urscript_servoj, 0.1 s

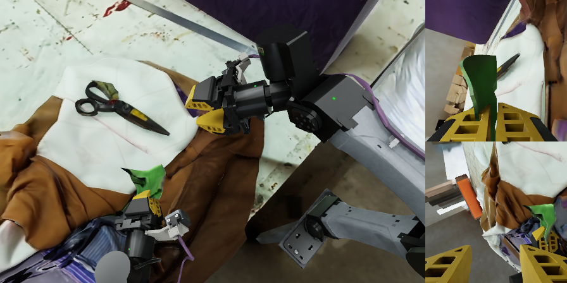R joints -5 70 69 -35 -44 81, 340 -143 314, 65 64 -41, -48 -7 -87, 39. L joints -22 79 26 39 25 74, 329 26 161, 66 -71 -22, -42 -10 -90, 2. Camera 152 3 759, 26 -26 -93, -71 -71 0
servoj([-0.0850, 1.2137, 1.2105, -0.6028, -0.7642, 1.4180]) # right
rq_move(147) # right
servoj([-0.3803, 1.3776, 0.4486, 0.6768, 0.4318, 1.2893]) # left
rq_move(249) # left

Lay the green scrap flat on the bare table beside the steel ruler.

servoj([-0.1369, 1.1567, 1.1576, -0.4542, -0.7870, 1.5418]) # right
rq_move(145) # right
rq_move(254) # left
